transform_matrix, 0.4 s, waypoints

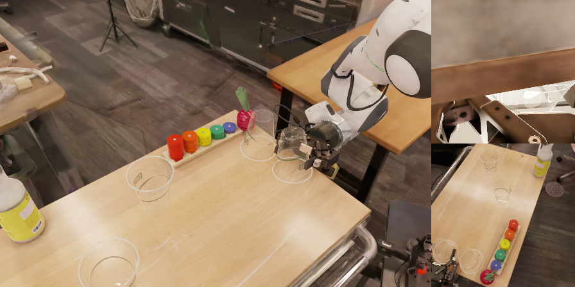R 459 -163 55, 34 91 23, -94 33 9, 78. Camera 378 400 620, 31 -65 -69, -90 -43 0
matrix: 0.000 -0.939 0.345 0.459 0.250 0.334 0.909 -0.163 -0.968 0.086 0.234 0.055; gripper: 0.078

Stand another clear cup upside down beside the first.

matrix: 0.061 -0.936 0.346 0.464 0.230 0.351 0.908 -0.168 -0.971 0.024 0.237 0.057
